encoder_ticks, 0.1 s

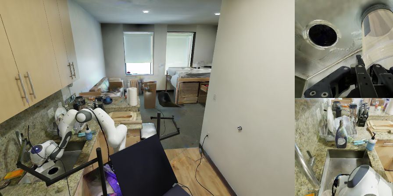R joints 37 40 24 -104 -68 144 97, 398 578 143, 45 9 -89, -21 98 0, 10. Camera -927 480 1156, 70 -62 -34, -66 -75 0
2463,2508,2325,867,1271,3691,3148,10

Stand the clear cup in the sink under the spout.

2462,2507,2327,862,1274,3689,3146,51
